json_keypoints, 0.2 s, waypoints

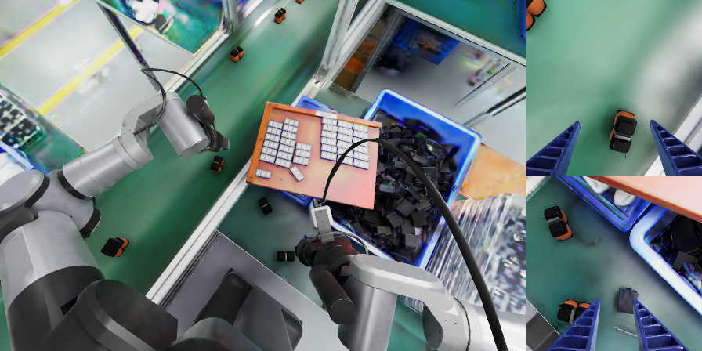R 290 45 129, 30 31 -90, 72 -70 0, 36. L 347 449 83, 26 17 -95, 56 -83 0, 76. Camera 188 134 756, 25 17 -95, 57 -82 0
{"right": {"points": [254.4, 6.9, 237.1, 270.3, 64.0, 129.1, 310.3, 25.2, 128.9]}, "left": {"points": [316.3, 429.0, 197.6, 373.7, 409.4, 83.4, 320.4, 489.2, 83.3]}}

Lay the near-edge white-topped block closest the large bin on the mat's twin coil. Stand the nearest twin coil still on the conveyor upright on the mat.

{"right": {"points": [288.4, 38.4, 299.3, 296.3, 92.0, 188.9, 338.8, 59.1, 189.1]}, "left": {"points": [327.0, 448.1, 193.3, 395.8, 448.9, 83.4, 324.9, 516.8, 83.3]}}
